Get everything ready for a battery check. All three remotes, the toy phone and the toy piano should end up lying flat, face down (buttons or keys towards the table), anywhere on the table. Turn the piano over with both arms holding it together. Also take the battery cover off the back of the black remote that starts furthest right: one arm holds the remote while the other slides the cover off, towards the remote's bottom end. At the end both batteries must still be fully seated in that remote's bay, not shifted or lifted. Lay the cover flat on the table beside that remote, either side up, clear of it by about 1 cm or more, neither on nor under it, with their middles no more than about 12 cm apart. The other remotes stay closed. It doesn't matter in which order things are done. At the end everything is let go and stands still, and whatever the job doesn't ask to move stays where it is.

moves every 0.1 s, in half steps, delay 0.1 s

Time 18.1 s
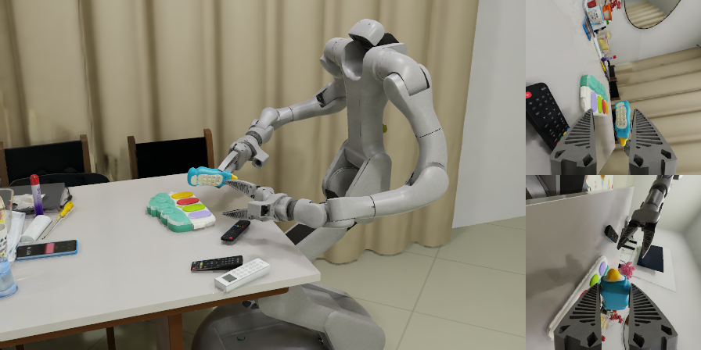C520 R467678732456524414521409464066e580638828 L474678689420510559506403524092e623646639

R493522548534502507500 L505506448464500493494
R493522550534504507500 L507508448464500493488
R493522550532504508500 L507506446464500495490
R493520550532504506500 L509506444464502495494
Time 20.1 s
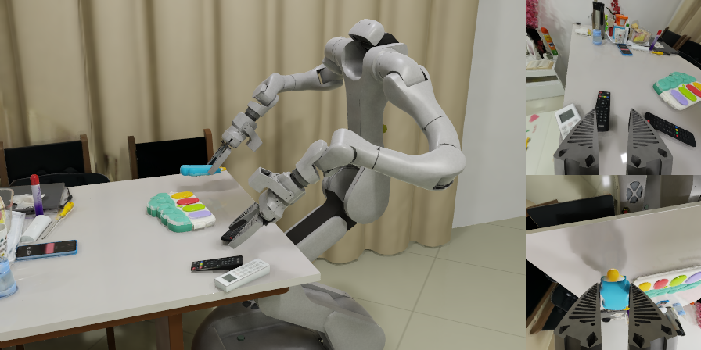C520 R454688782437575478522490403066e576622843 L481684631429570507497487599076e623620613

R502508514510502500500 L506504486490502498500e498476486
R502504506506500500500 L504504494494502498500e498478488
R502504504504500500500 L504502496494502498500
R502504506506500500500 L504504496
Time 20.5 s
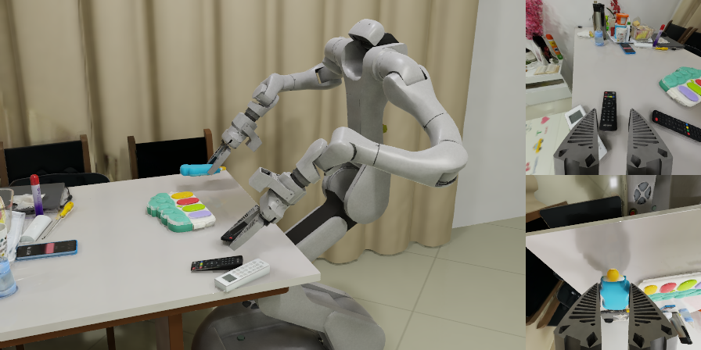C520 R454689784437576483521495402066e575621843 L482685628429571503498494600076e623617611

R502504508 L504502494494502500500
R502504506504500500500 L504502492494502498500
R502504506506500500500 L504502496494502498500
R502504508506500502500 L504502496
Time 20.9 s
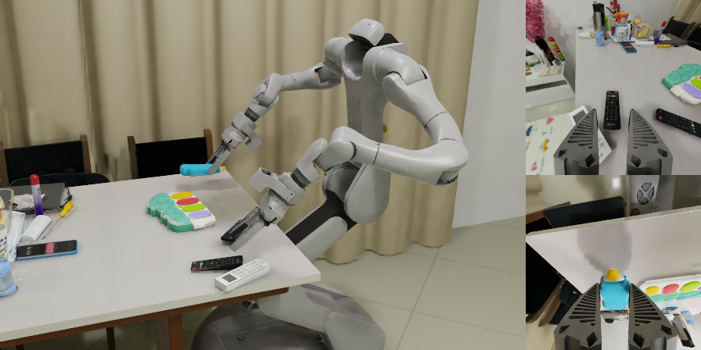C520 R454689786436576485520498402066e574621844 L483685626430571500498498600076e623616610

R502504502 L504502498
R504506500 L502502500
R506506500
R504506500
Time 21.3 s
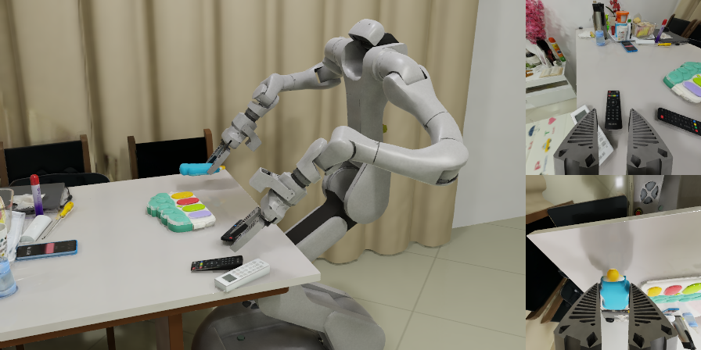C520 R453689786436575487521500402066e574621844 L483685625430571500498499600076e623615610

R504504500
R502502500
R502502500
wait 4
R500506500 L498508500
R500510500 L494516500
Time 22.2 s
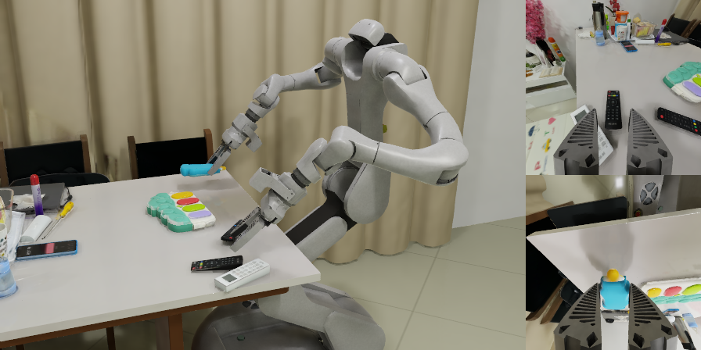C520 R454690786436576487521500402066e574621844 L483685625430572500499499600076e622615610

R498522502 L484528500
R498530502 L476536498
R496532502 L474536498500498502500
R494524500 L476530498
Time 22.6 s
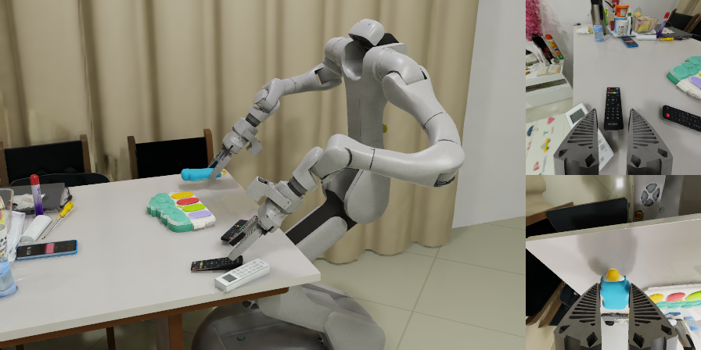C520 R455695787436576487521500402066e575621843 L481692625431572499499500600076e620617610

R494514500 L482518500
R494512498 L486514500
R496512500 L488514500
R496510500 L488514502
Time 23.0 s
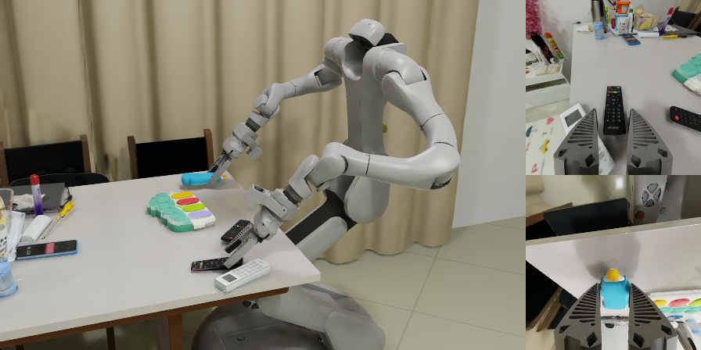C520 R454699787436576487521500402066e575622843 L478697625431572499498500600076e617619611

R496506500 L490508502
R496506500 L492506502
R494504500 L492506502
R496504498 L492508502
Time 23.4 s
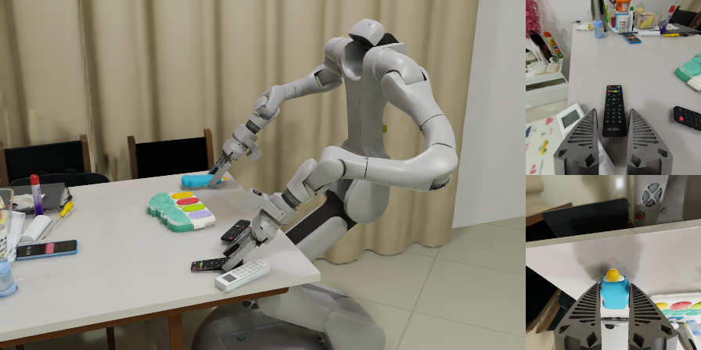C520 R454700787436576487521500402066e576622843 L477700625431572499498500600076e616620611

R496504498 L492506502
R496504500 L492504502500500502494
R494502500 L492504502500500502494
R496500498500500500527 L494502504502498502488
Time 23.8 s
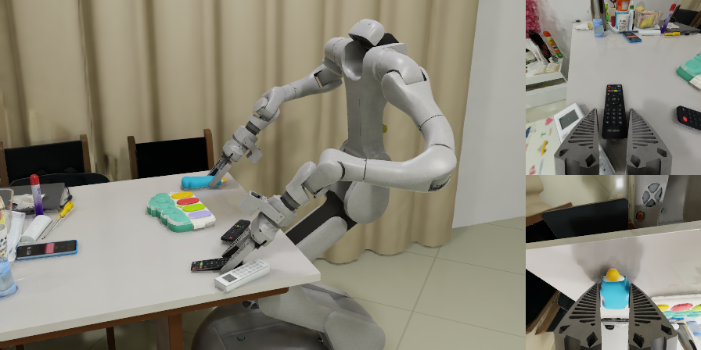C520 R454702787436576487521500402066e576622843 L476702624430572499499500600071e615621611

R496498498500500500527 L496498504502498500488
R496498500500500500518 L498498502500500500488
L498498502500500500488
L500498502502500502488
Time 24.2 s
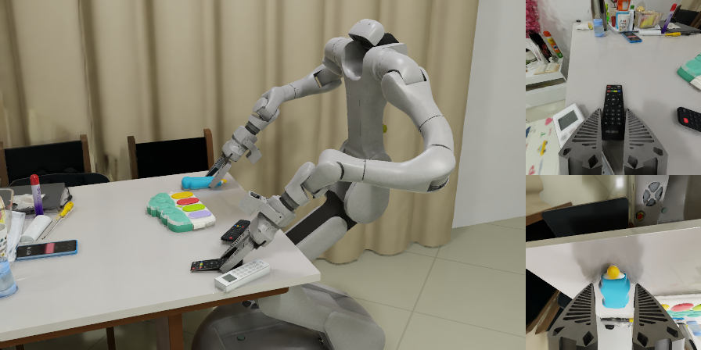C520 R454701787436576487521500402091e575622843 L476702625430572499498500600054e615621611

L500498502502500502488
L500500500500500500494
L500500498500500500494
L500500498500500500494
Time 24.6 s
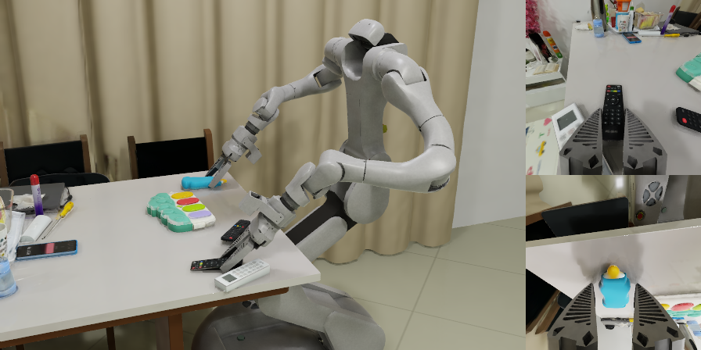C520 R454701787436576487521500402091e575622843 L476702625430571499498499600052e615621611

L500500500500500500504
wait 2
R502494500 L500488500
R504488500 L500478500
R510472504 L498460506504500500500
R516462506 L496446514508500500500
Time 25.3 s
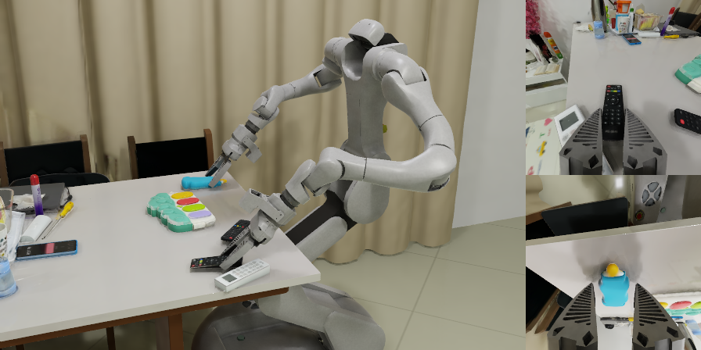C520 R454699786436576486521500402091e575622843 L476699625430572500498499600052e615621611

R520454494496500498500 L486454530520500502500
R520448484492500498500 L481474548534500501500
R507460460484500496500 L481486552538500501500
R495478440478500494500 L481488550538500501500
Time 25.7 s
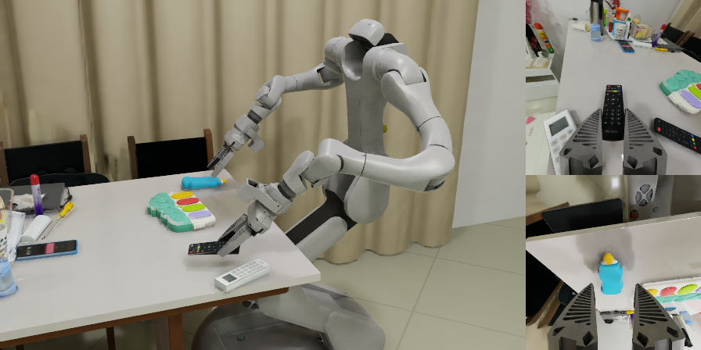C520 R457690783437576482521495402091e577621844 L473692632430570511498482598052e615621611

R487484458484500498500 L487492534524500502500
R481486454482500500500 L486492530524498502500
R481488438476500496500 L483490544532500502500
R483490456482500498500 L486492532524500502500
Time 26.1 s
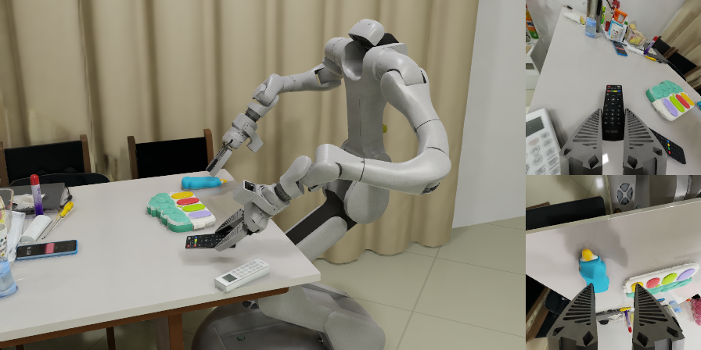C520 R456688773440575472521481404091e574622843 L471690639429566525498463593052e613623612

R479486460482500498500 L487492534526500502500
R481488446474500496500 L483492550534500503500
R475482440470502494494 L477490556540498503500
R475482444472504494494 L477488558540498501500
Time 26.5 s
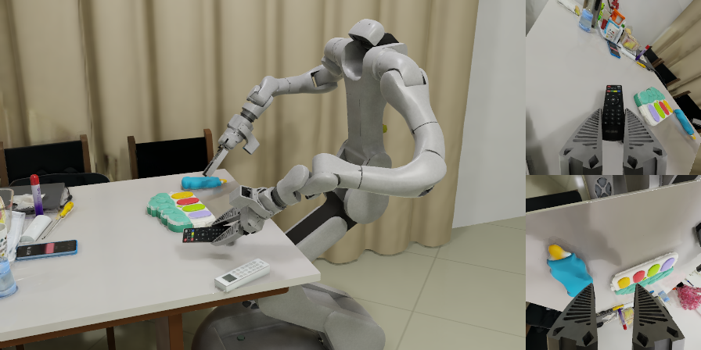C520 R453686762442571460521465409090e570625841 L468689647428558538499444583052e611627614

R475480450472504494488 L475486560540498501500
R475478450472504494489 L473486564540498501500
R477480454472504492493 L473484568542496501500
R477480456470504492500 L471482568542496501500
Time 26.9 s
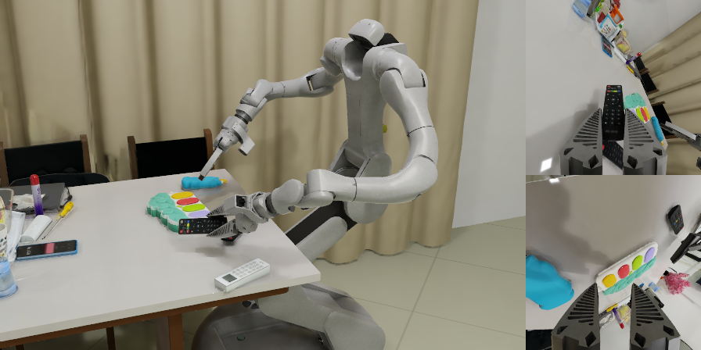C520 R450683751445565447517446417075e566628839 L463687659427546551498424565052e607632618

R475480460472506492500 L469482570540494501500
R477480460472506492500 L467480573540494501500
R477478460472504492500 L467478574540494501500
R477480462472504492500 L467478573540494501500
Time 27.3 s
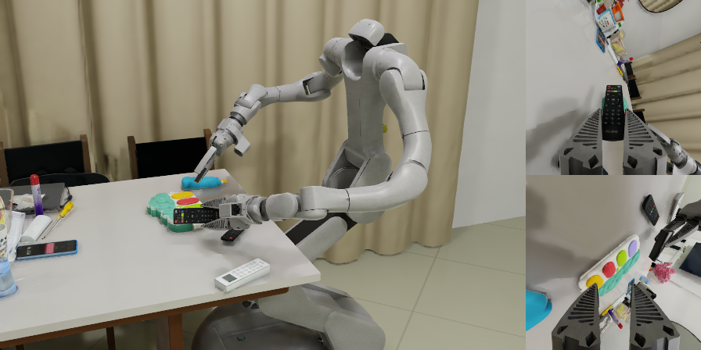C520 R447680742448557436511430429074e563631836 L458685672425530558496409542052e603639624

R484486478482504496500 L479482548526496502500
R484486478484504496500 L479484548524496500500
R486486470478504492500 L473480558530494500500
R486488478482504494500 L479486550524496500500
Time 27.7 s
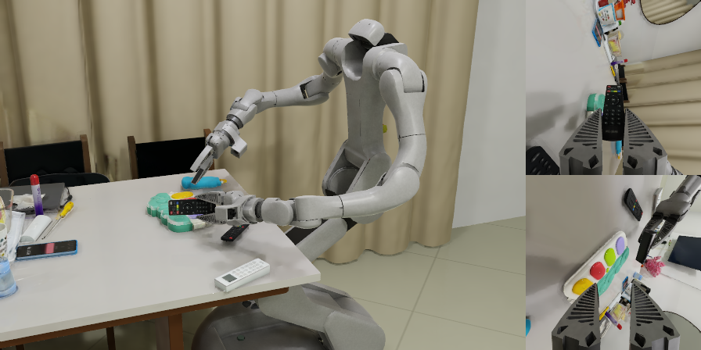C520 R445678736449549429506420440074e561634833 L453682682423518561495403523052e599644631

R484488480484504496500 L477484550526496500500
R486486472478504494500 L471478560532494500500
R486486478482504494500 L477482554526494500500
R486486478482504494500 L477480552526494502500
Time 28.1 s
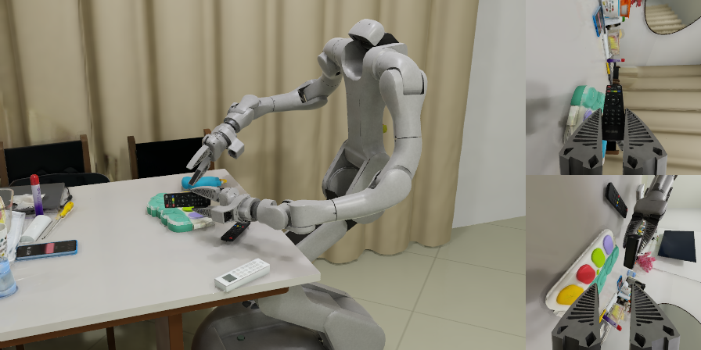C520 R442675731450541424501413451074e560637830 L449679693421508560493400505052e596648638

R486486474480504492500 L475480558528494500500
R488488478484504494500 L479484554526496500500
R490490482488504496500 L481484544522496500500
R492494484488502496500 L481486538518496500500
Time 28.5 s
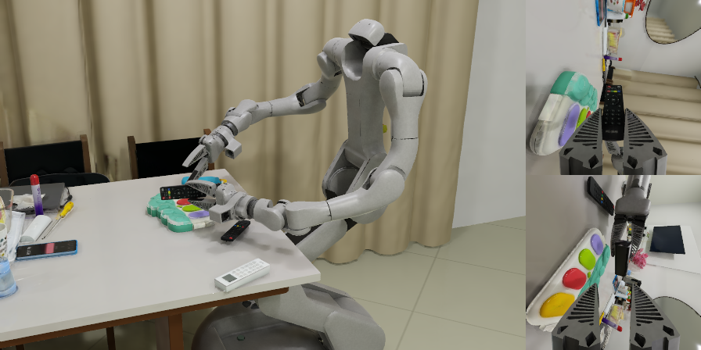C520 R441673727450535421497408462074e558640827 L444677702418499558493401488052e593651646

R492494488490502496500 L483484534516496500500
R494494492494502498500 L486486528514496500500
R498498492494502498500 L490488524512498500500
R498500494 L492490520510498500500
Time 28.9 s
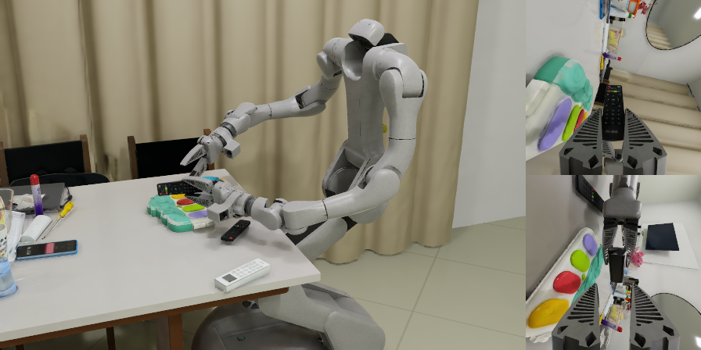C520 R439672724449531419494406467074e558641825 L442675708417494555493402479052e591653651

R496498494496502498500 L492490516508498500500
R496498496 L494490514506500500500
R496500498498500498500 L496494514506500500500
R498502498498500498500 L496492514506500500500
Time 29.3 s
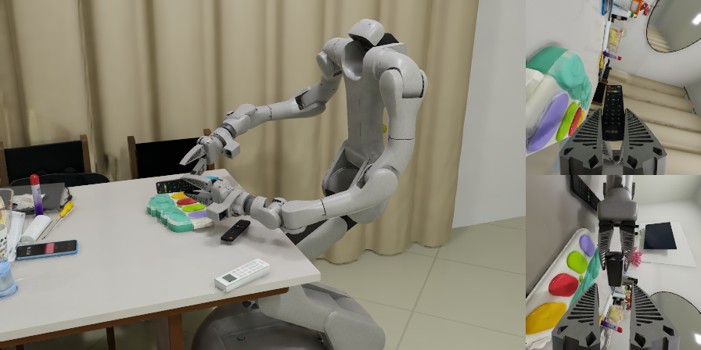C520 R439671724449529419493405470074e558642824 L441675710416492554493403475052e590653653

R500502496498500500500 L494490514506498502500
R500500494 L494492510
L498496508
L500498506
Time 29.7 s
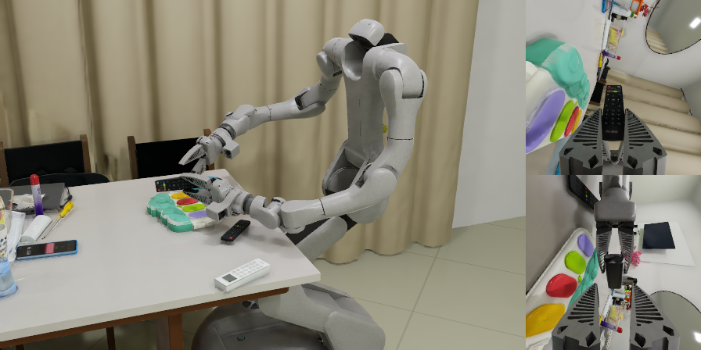C520 R439671723449528418493405471074e557642823 L440674712416490553494404472052e590653654

R502506500 L500498506
R502506500 L500498506
R500504500 L500498506
hold
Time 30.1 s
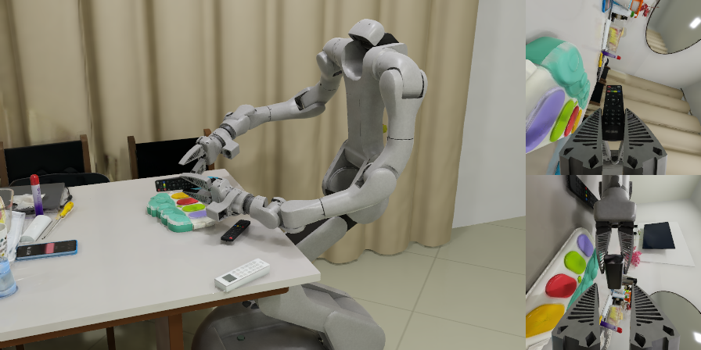C520 R439671723449528418493405471074e557642823 L440674712416490553494404472052e590653655

hold
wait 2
R496502494
R490504488498500500500
R480504478496500502500
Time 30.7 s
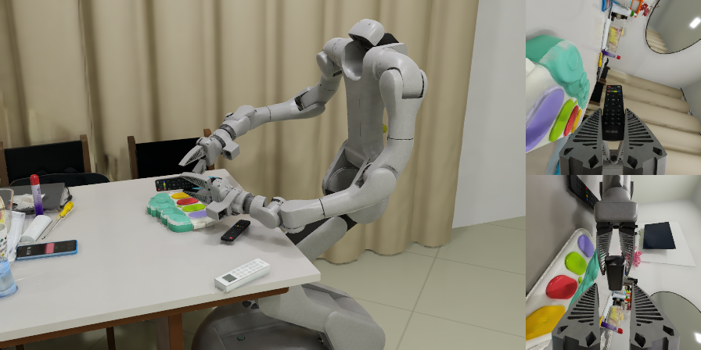C520 R439672722450529419493405471074e557643823 L440673712416490553494404472052e590653655

R476502472
R480496476498500504500
R482494480
R486498482
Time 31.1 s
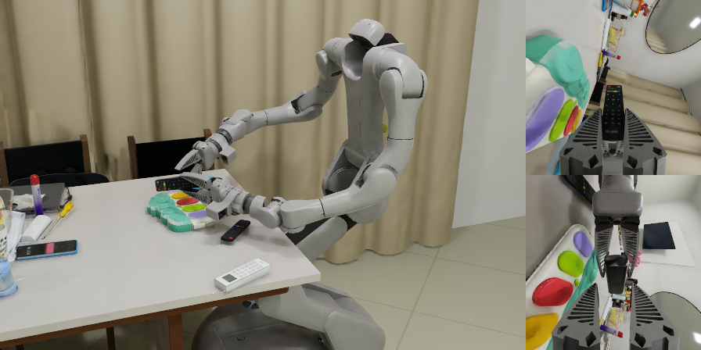C520 R435674717450527418494404472074e554644819 L440673712416490553494404472052e590653655

R486498484
R488496488
R490496490
R492498492
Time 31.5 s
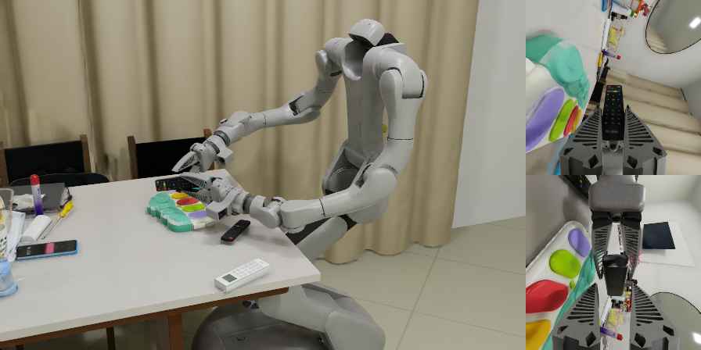C520 R434674715449527418494404472074e552645817 L440673712416490553494404472052e590653655

R492500492
R492500492
R492500492500500500494
R494500494500500500494
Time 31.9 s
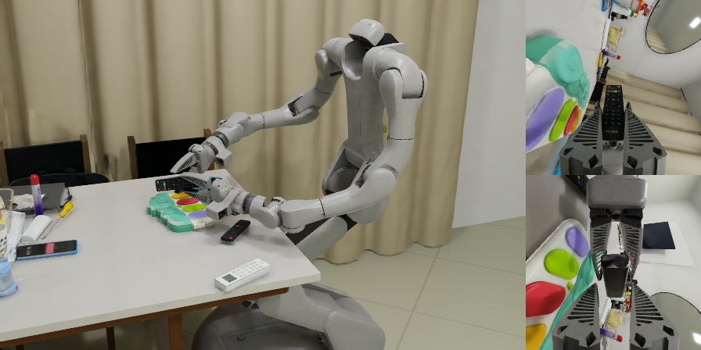C520 R432674713449527418494404472073e551646816 L440673712416490553494404472052e590653655

R496498496500500502488
R498498498500500502488
R498496500498500500488
R498496500498500500488
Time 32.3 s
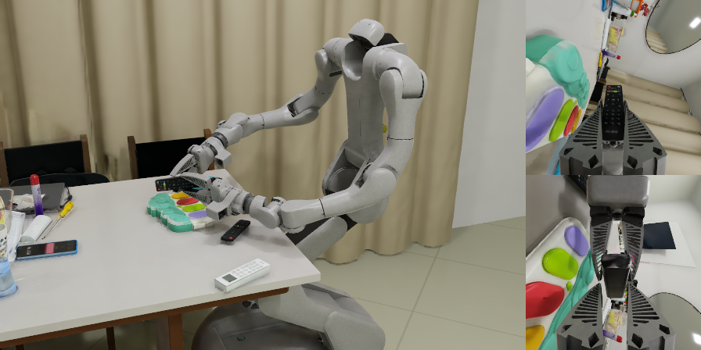C520 R432675712449527418495404472055e550646815 L440673712416490553494404472052e590654655

R500494498500500500488
R502496498500500500488
R502498498500500500488
R500498500500500500494
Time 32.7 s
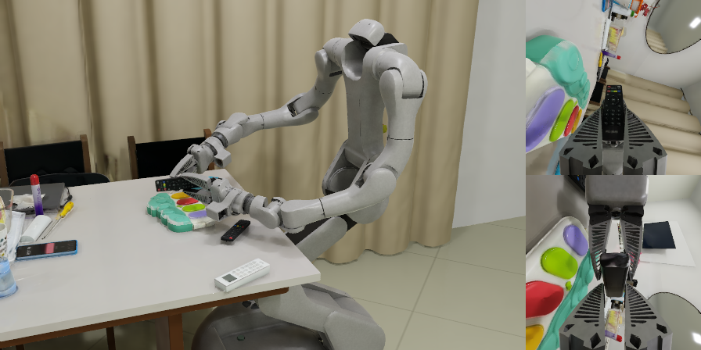C520 R432674712449527418495404472045e550646815 L440674712416490553494404472052e590654655

R500498500500500500494
R500498500500500500494
R500500500500500500504
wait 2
L500500500502500500519
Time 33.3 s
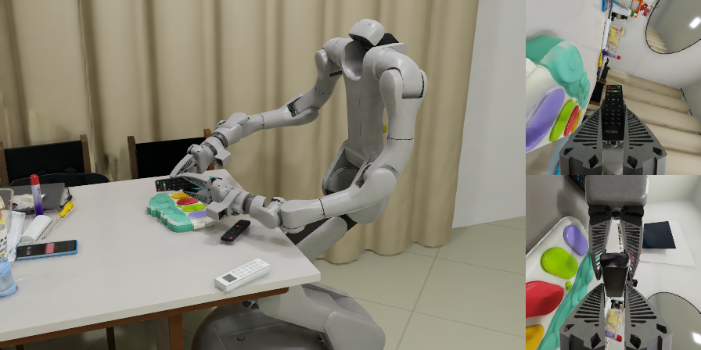C520 R432674712449527418495404472045e550646815 L440674712416490553494404472052e590654655

L500500500502500500519
L500500500500500500513
hold
hold
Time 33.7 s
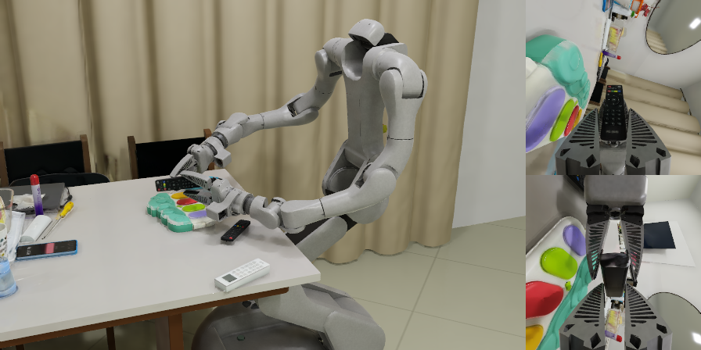C520 R432674712449527418495404472045e550646815 L440674712416490553494404472069e590654655

hold
hold
R498500502 L510502494
R494500504 L518502488
R482498512 L540508471
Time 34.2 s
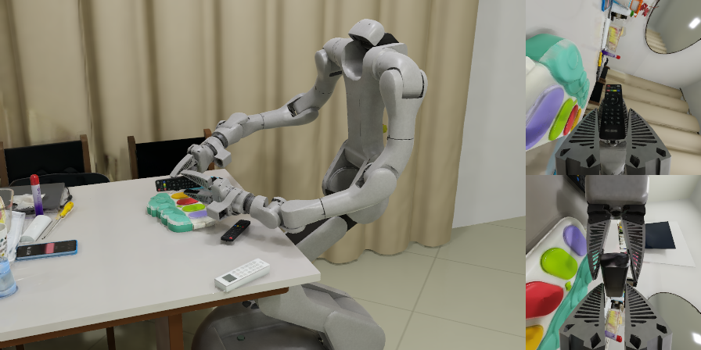C520 R432675712449527418495404472045e550646815 L441673712416489553494404472069e591654655

R472494516 L557510461
R478492512 L546512471
R478496520504498502500 L536514475488510492500
R472502532510498504500 L536510467478520488500
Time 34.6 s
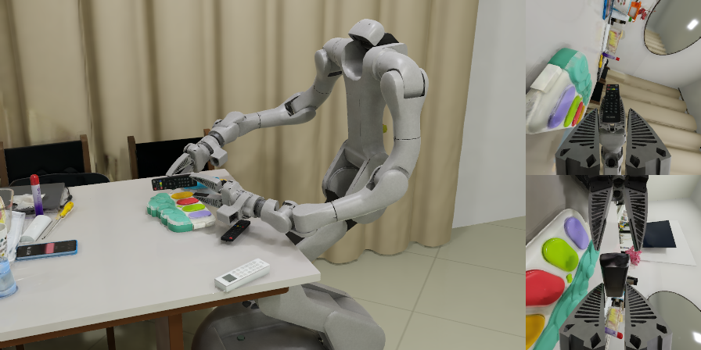C520 R428674715449527418495404471045e547645815 L449674707417491554493404473069e598654651

R465506545518498506500 L529504462472524488500
R465510551524496508500 L524502468470524488500
R467512555526496508500 L516500468470524490500
R469512554526496508500 L514500468470524490500
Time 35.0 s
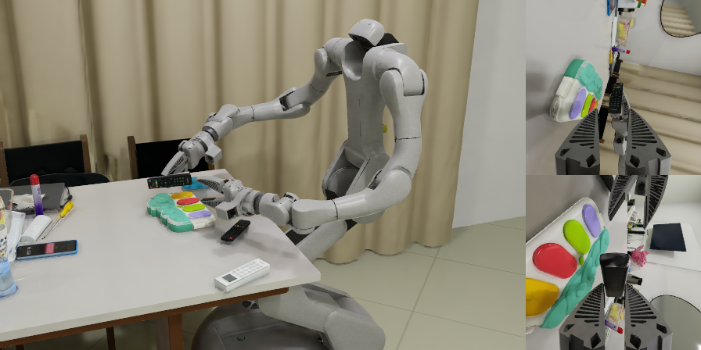C520 R423676724450535421499408460045e541641818 L455676701426509567481402492069e596649641

R471514554526496508500 L512500468470524488500
R471516554526496508500 L512502472470524488500
R471516552526496508500 L510502470470524488500
R471514552524496508500 L508500468470524488500
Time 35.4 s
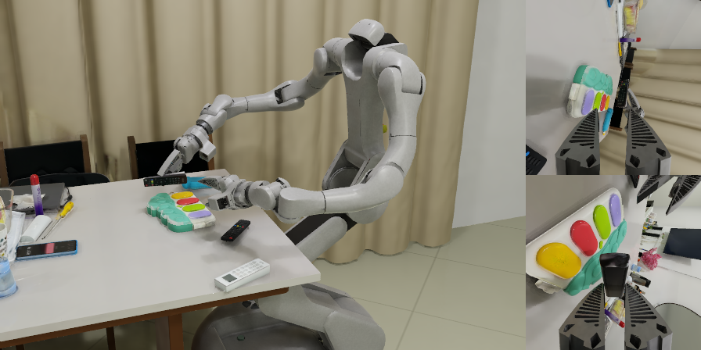C520 R417679734450546427504417445045e536636822 L458677697441529575473405515069e587641630

R471512552524496508500 L505498466470524488512
R473512550524496508500 L505496466470524490512e431414445
R473510550526496508500 L505496460470522490507e433406447
R473510550526496508500 L503496446466520491500
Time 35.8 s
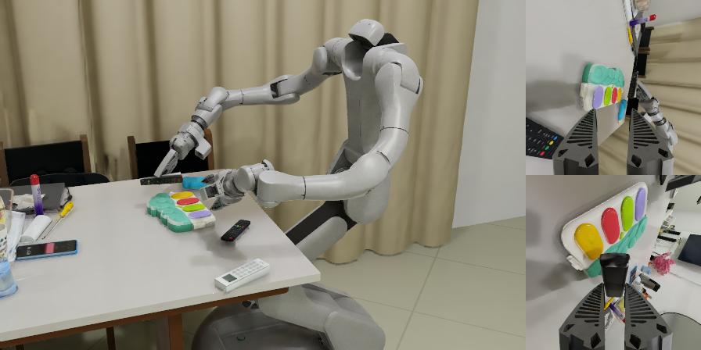C520 R413683744450556434510427432045e531631824 L462678694458548577470413538079e574628621

R473508552526496508500 L505494444466518489500
R473508552524498508500 L507492446468516488500
R473508552524498508500 L511494438466514489500e458408475
R475512550526496506500 L515496432464512489500e464402473
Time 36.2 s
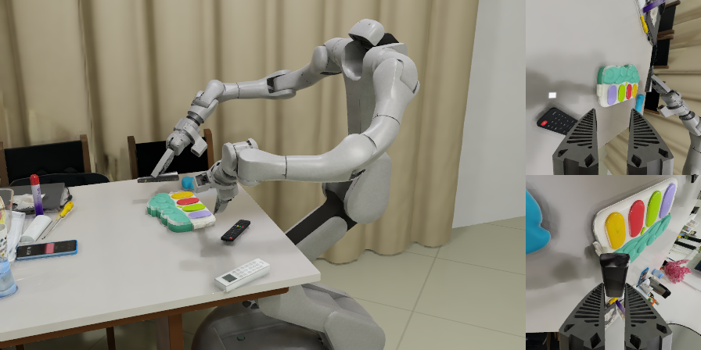C520 R408685754449564442515441421045e527627825 L466680685475568569468427561080e563612615

R477508548524496506500 L511490414464504491500
R475500546522496508500 L515490416466502493500
R483502534516498504500 L509492436476500496500
R486500528514498504500 L507488436478496498500
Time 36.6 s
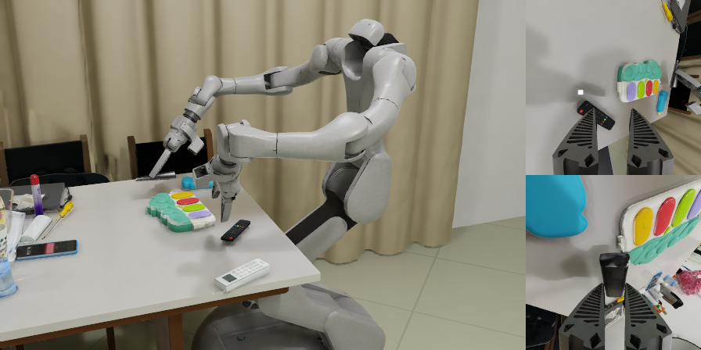C520 R404687762448570451519454413045e524624826 L471681673484584553467445577080e558595611

R484504532516498504500 L519498432476494494500e510426480
R484504532518498504500 L519494426474494494500e510424482
R484502532516498504500 L509484424476490498500
R485502534516496506500 L515490424476490498500
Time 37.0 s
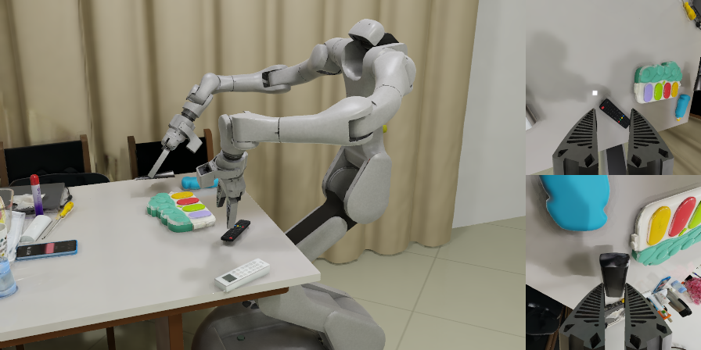C520 R402688768447574458521464409045e522622825 L476682660488592538463460584080e560583608

R485502534516496506500 L521498424478490496500
R486500532518496504500 L519494424478488498500
R486500530518496504500 L519494424478486500500
R484498532516498504500 L519494424478486502500
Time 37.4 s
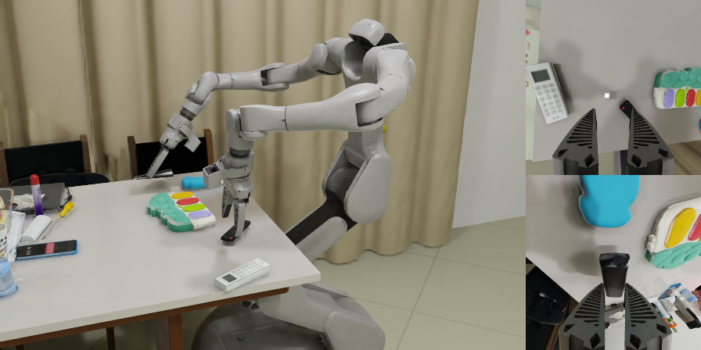C520 R400690774446577465525475406045e521620825 L482683647489597523456475586080e564574605

R484500532516498504500 L519494424480484502500
R486502532518498504500 L519496424480484502500
R486500532518498504500 L519496422480484502500
R486498528516496504500 L517494428482484502500
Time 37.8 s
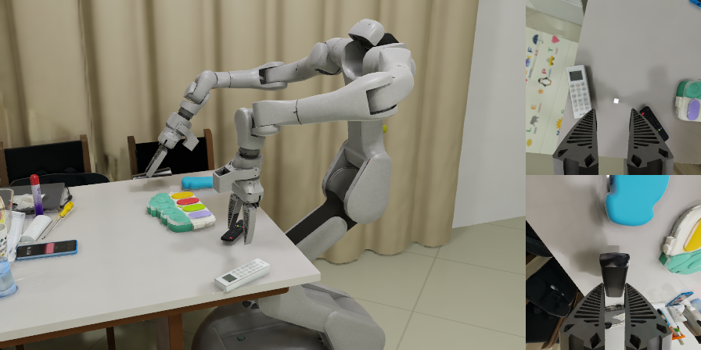C520 R398691780445579474527487405045e519619825 L488685633488599508447487584080e569567603

R488496524512496504500 L513492436484486504500
R490496518510498504500 L509492446486488504500
R494498516508498502500 L509496456488490502500e512476500
R494500514508498502500 L505494464490492502500
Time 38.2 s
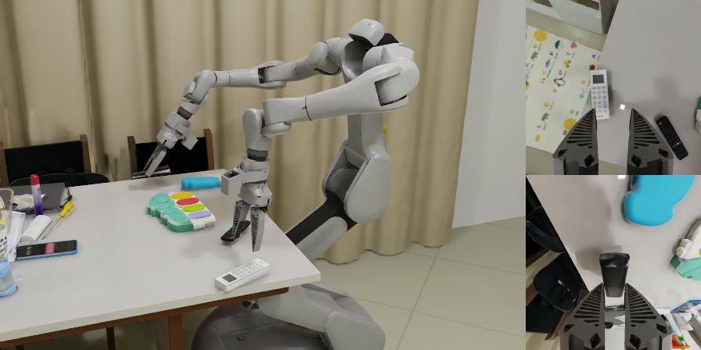C520 R396691784444580479529495404045e518618825 L493685621488599497440495580080e573562602

R494498508 L494490480496496504500
R496498506 L500496482496496502500
R496498506 L506502480496496502500e498478504
R498500508504500500500 L504500480496496502500e496474506
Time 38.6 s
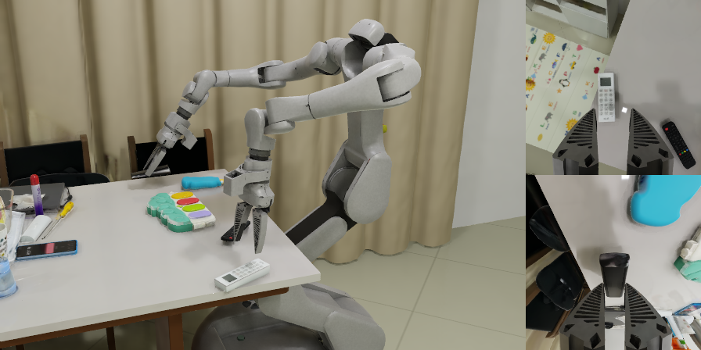C520 R396691786444581480529497404045e518618825 L494686617488599493437497578080e574560602

R498500508 L486484484496496504500
R496498508 L492490488496496502500
R496500506504500502500 L502500490
R496500506 L504502490496498500500e494478508
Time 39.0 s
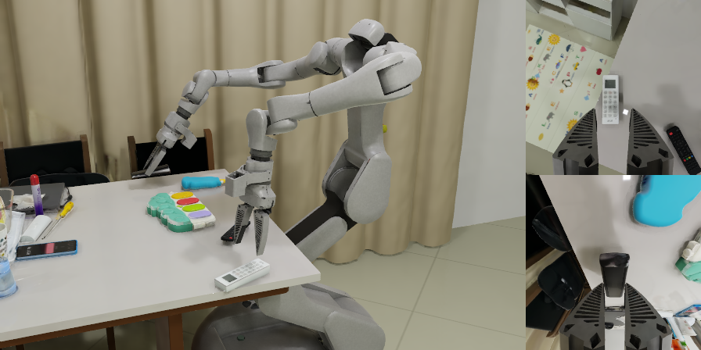C520 R396691786444581481529498404045e518618824 L494685615487599491435498576080e574556603

R498500504 L504502486e494474510
R498500504 L488488494
L490490498
L498498498
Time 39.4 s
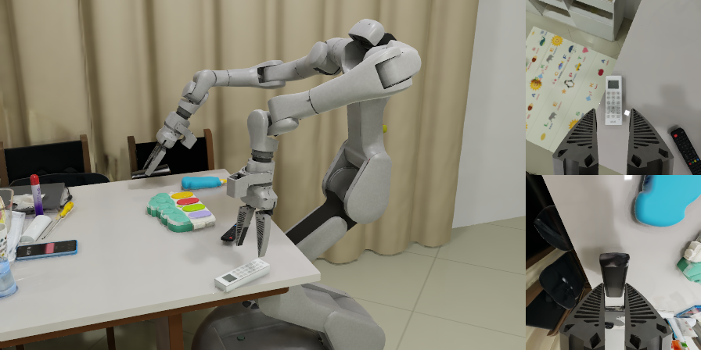C520 R395691787444581482530499404045e518618824 L495685613487599489435500576080e573554604

hold
hold
hold
hold
